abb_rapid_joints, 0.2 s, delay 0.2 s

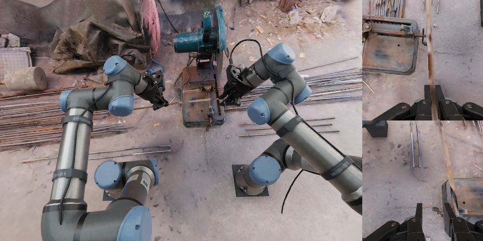R joints -53 -56 -123 -73 113 -50, 278 -160 454, 0 48 -88, 100 0 0, 28. L joints -86 -58 -123 -87 60 87, 291 88 421, 6 -50 -86, -99 -11 0, 8. Camera -196 35 1200, 46 -2 -89, -3 -100 1
T_ROB_R: MoveAbsJ [-53.1,-55.7,-122.8,-73.1,113.0,-50.1], vmax, fine, tool0;
T_ROB_R: g_MoveTo 28.4;
T_ROB_L: MoveAbsJ [-85.6,-58.0,-123.2,-87.3,60.0,86.8], vmax, fine, tool0;
T_ROB_L: g_MoveTo 7.9;

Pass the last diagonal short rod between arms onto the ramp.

T_ROB_R: MoveAbsJ [-41.7,-59.9,-115.3,-71.8,109.3,-38.6], vmax, fine, tool0;
T_ROB_R: g_MoveTo 29.8;
T_ROB_L: MoveAbsJ [-97.0,-63.1,-111.0,-91.4,60.3,80.9], vmax, fine, tool0;
T_ROB_L: g_MoveTo 0.4;
